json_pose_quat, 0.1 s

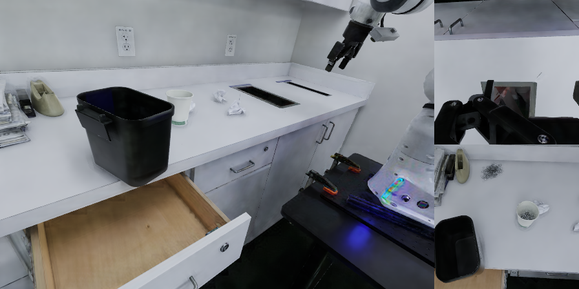R 351 -163 212, 23 -11 -97, 13 99 -9, 88. Camera 17 759 334, 61 -62 -50, -66 -74 11
{"arm": {"position": [0.351, -0.163, 0.212], "rotation": [0.117, 0.059, 0.990, -0.050], "gripper": 0.088}}

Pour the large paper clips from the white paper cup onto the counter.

{"arm": {"position": [0.355, -0.155, 0.210], "rotation": [0.114, 0.070, 0.990, -0.034]}}
